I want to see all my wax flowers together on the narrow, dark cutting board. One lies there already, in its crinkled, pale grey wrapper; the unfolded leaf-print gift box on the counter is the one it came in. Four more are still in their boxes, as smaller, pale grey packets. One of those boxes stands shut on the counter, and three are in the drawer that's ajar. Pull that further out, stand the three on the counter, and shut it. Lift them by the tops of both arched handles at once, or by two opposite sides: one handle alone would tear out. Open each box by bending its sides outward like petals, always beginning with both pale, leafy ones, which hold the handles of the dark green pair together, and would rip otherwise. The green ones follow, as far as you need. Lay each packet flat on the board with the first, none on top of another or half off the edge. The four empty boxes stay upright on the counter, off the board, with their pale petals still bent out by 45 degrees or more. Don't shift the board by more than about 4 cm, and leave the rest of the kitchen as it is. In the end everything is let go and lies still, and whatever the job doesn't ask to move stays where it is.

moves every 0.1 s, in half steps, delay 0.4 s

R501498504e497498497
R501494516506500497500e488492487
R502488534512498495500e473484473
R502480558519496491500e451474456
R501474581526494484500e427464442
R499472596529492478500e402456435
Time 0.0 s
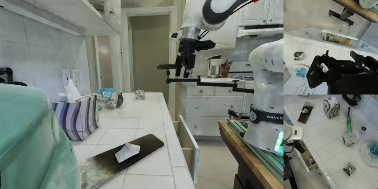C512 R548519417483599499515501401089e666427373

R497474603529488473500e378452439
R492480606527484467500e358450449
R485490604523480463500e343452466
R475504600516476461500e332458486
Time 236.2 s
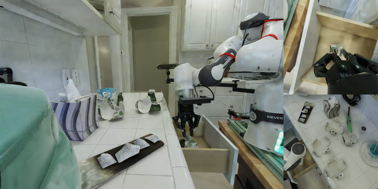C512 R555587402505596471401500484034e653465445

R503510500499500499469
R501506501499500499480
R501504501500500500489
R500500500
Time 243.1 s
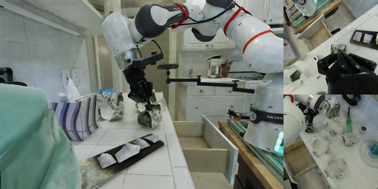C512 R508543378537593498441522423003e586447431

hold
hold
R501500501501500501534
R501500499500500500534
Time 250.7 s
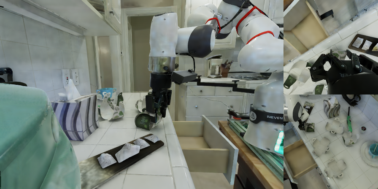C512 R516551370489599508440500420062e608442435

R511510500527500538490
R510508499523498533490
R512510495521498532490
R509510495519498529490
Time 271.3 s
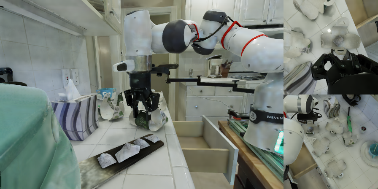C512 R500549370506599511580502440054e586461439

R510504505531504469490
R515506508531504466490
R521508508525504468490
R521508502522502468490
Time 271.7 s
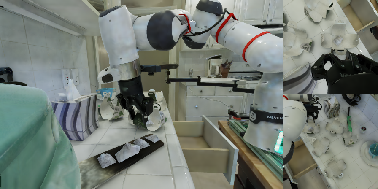C512 R496550368519593532580504440054e570456424

R523508501522502468490
R527508505518504470490
R528508504514504474490
R530508505508502476515
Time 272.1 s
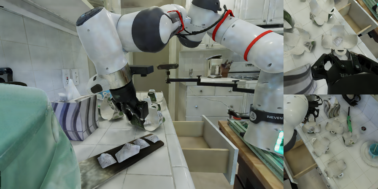C512 R495550368526587543580506440054e562456414

R534510507507502478515
R537512507504502477515
R537512507502502479507
R528514504501500483500
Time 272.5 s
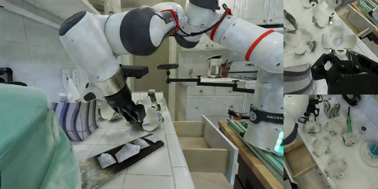C512 R494550368530581550580507440058e558457408

R518512499498498489500
R510508496496498493500
R504504496
hold
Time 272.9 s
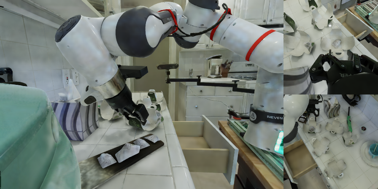C512 R497551369537578551579503439069e556458406

hold
hold
hold
hold
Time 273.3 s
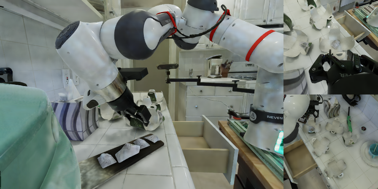C512 R498552369539577550580500439069e556459407

R496470493488500511500
R492442488475500520500
R490422490462502530500
R494414500456500535500
R512440527456494535500
R525468545459486535500
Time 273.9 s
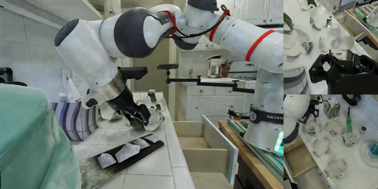C512 R497549366537580547580499440069e559458410

R540498558459480532500
R546512564459478532500
R544518563459476535500
R540516558456476535500
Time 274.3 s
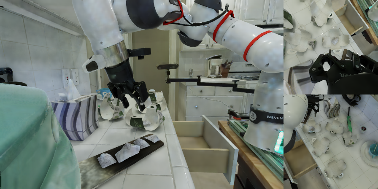C512 R495536367523594527580497440069e571454423

R528512534465444527494
R515506510474414519494
R503500489485390514489
R494498479491380511494
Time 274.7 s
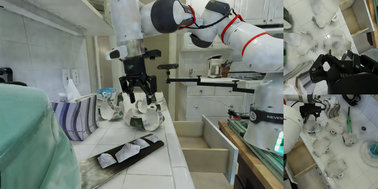C512 R502538380509599507588496452069e591457441

R492516486497404511500
R492536494500432508500
R493552498501458507500
R493562498501472507500
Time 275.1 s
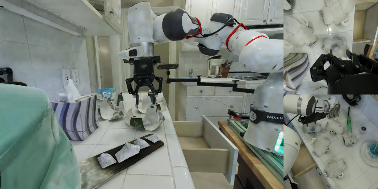C512 R504539380504600500600496496057e600465448

R493564495501484507500
R490562493500492508500
R489558491498496510500
R488556492498496510500
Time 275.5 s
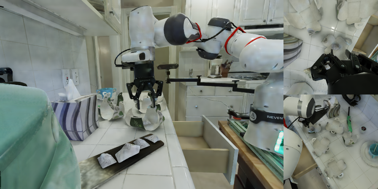C512 R505545380504600501597496524057e599470450

R488548492498498510500
R488540492498498510500
R488526492498498510495
R486514491498498510495
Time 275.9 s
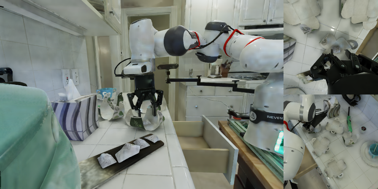C512 R505555380504600501596496527057e598474451

R486506491498498510500
R488502492500498511500
R488502492501498510468
R488502492501498510468
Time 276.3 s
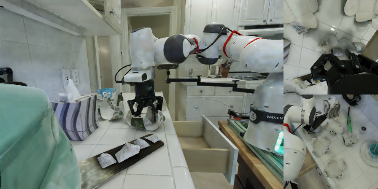C512 R505559380504600500596496527052e597475451

R492502494500500508472
R499504499501500504481
R501504501500502503481
R503504503500502500481
